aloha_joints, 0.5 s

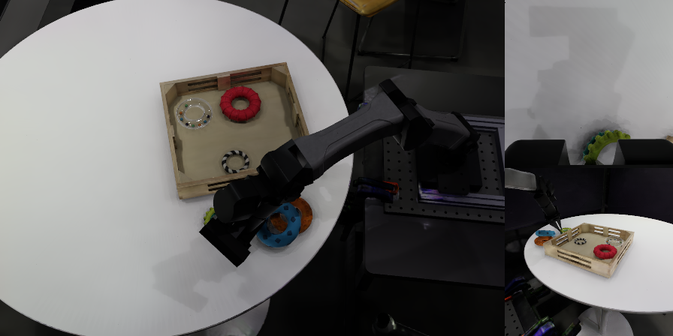R joints 33 138 130 -53 9 -30, 484 262 27, 48 13 -86, 78 -51 36, 9. Camera 402 740 1071, 4 -51 -86, -100 -9 0
[0.583, 2.405, 2.262, -0.922, 0.156, -0.517, 0.12]

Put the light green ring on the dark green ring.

[0.582, 2.382, 2.225, -0.906, 0.157, -0.519, 0.47]
